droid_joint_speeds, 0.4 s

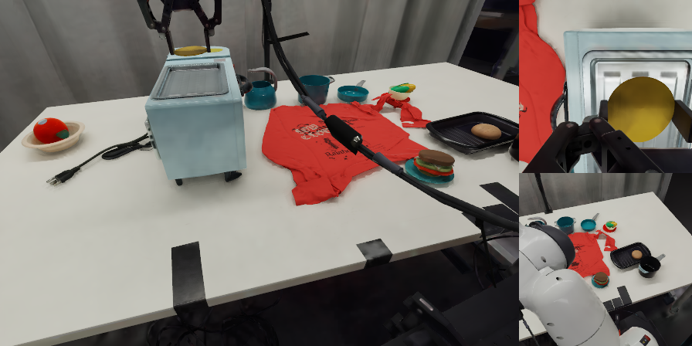R joints 18 36 10 -68 -7 105 41, 670 305 282, 1 -1 -100, 23 97 -1, 64. Camera 137 378 391, 73 -28 -62, -38 -93 -3

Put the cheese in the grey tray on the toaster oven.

[0.00, 0.00, 0.00, -0.01, 0.00, 0.00, 0.00, 0.39]
